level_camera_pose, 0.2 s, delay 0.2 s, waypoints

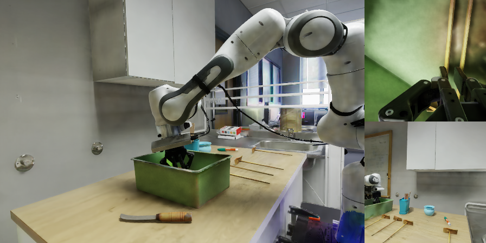R -10 260 783, 21 97 11, -97 20 10, 17. Camera 292, 0 6 100, 100 4 0
R498565446521597511403520510017

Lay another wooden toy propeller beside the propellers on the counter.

R500567447522597510403521511017
